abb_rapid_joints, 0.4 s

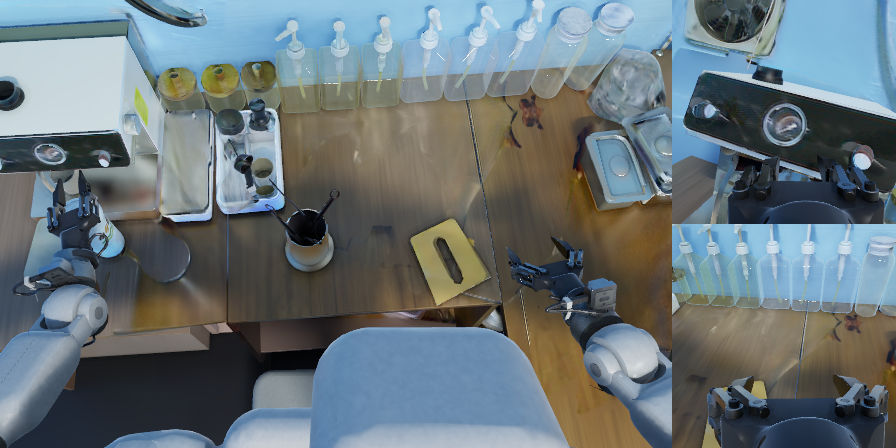R joints 35 -21 -102 129 71 -9 11, 417 -339 220, 79 20 -58, 23 -97 -1, 89. L joints 78 -15 -15 -96 -83 -28 -21, 548 548 252, 96 26 -11, 28 -93 23, 45. Camera 31 17 1312, 37 1 -93, 0 -100 -1
T_ROB_R: MoveAbsJ [35.0,-21.3,-101.7,129.0,71.4,-8.9,11.3], vmax, fine, tool0;
T_ROB_R: g_MoveTo 89.4;
T_ROB_L: MoveAbsJ [78.0,-15.4,-15.4,-96.1,-82.8,-27.9,-20.9], vmax, fine, tool0;
T_ROB_L: g_MoveTo 45.2;

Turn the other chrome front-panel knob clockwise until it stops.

T_ROB_L: MoveAbsJ [78.2,-25.3,-27.6,-94.9,-106.7,-26.7,-16.9], vmax, fine, tool0;
T_ROB_L: g_MoveTo 46.0;
